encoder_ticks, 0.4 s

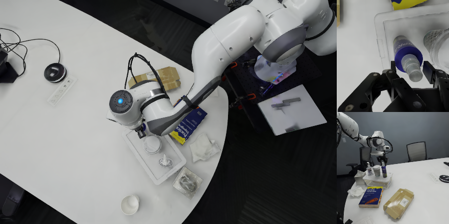R joints 4 49 0 -72 -1 122 -3, 753 48 269, 0 0 -100, -10 99 0, 50. Camera 698 256 1096, -11 -26 -96, -92 39 0
2091,2608,2043,1227,2038,3439,2015,50

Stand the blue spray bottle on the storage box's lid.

2090,2602,2044,1222,2039,3439,2013,50
